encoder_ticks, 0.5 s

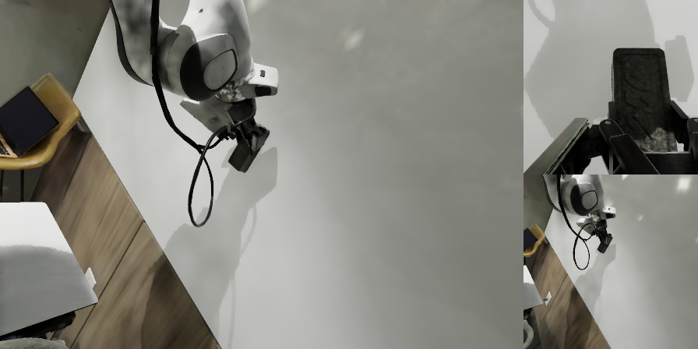R joints 18 -4 -25 -137 -21 187 14, 660 -30 420, 79 -2 -61, 0 100 -4, 49. Camera 139 -410 537, 84 48 -24, 53 -65 55
2256,2008,1765,487,1803,4172,2211,49

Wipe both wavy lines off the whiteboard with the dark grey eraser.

2513,2000,1494,494,1948,4177,2031,9
